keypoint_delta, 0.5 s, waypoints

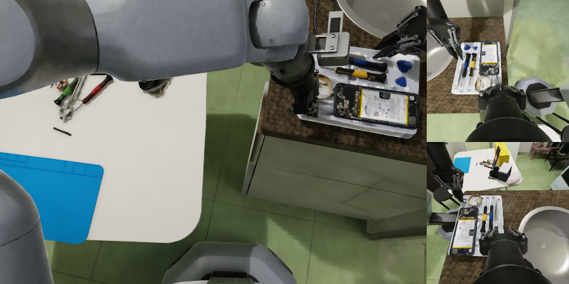R 329 655 415, -46 88 9, 19 0 98, 19. L 183 657 270, 41 91 -9, -21 0 -98, 4. Camera 850, -4 95 31, 100 4 0

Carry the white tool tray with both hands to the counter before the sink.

R519505500505501522498500485 L517504503503499503501499494
